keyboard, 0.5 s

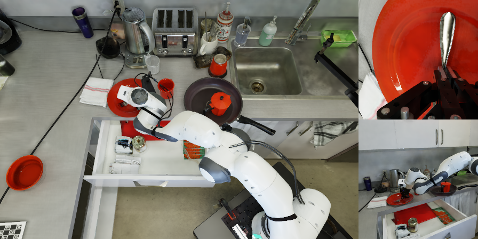R -255 1081 675, -27 83 48, 41 55 -73, 6. Camera 1286, 0 89 45, 100 0 0

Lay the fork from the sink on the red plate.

> r1 z21
